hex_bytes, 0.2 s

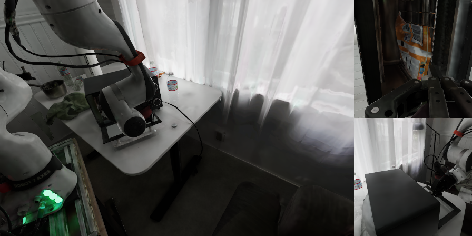R -306 447 646, -46 36 81, 18 93 -31, 1. Camera 565, -4 63 78, 100 7 0

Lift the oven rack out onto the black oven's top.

7E680182F80C811823FA4
